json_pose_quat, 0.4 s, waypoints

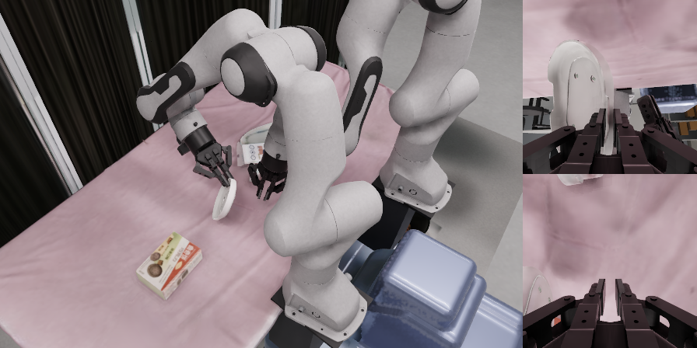R 247 142 103, 8 30 -95, -89 -42 -21, 12. L 341 192 135, -84 11 -53, -15 -99 4, 8. Camera -231 731 1086, 41 -50 -76, -76 -65 1
{"right": {"position": [0.247, 0.142, 0.103], "rotation": [0.149, -0.841, 0.519, 0.044], "gripper": 0.012}, "left": {"position": [0.341, 0.192, 0.135], "rotation": [0.020, -0.872, 0.076, 0.483], "gripper": 0.008}}

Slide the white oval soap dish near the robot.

{"right": {"position": [0.276, 0.118, 0.126], "rotation": [0.144, -0.938, 0.313, 0.030], "gripper": 0.021}, "left": {"position": [0.346, 0.194, 0.129], "rotation": [0.107, -0.882, -0.178, 0.423], "gripper": 0.000}}
